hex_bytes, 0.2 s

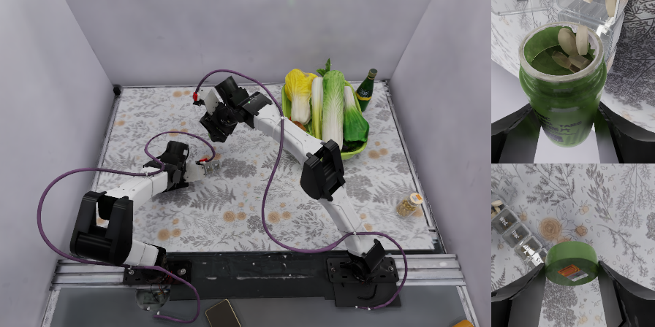R -116 809 604, -65 71 27, 38 1 92, 49. L -309 896 488, -29 83 48, 19 54 -82, 49. Camera 950, -2 86 51, 100 2 0

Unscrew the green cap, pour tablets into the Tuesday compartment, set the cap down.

800800800800800800F0F800802803800800800EE1
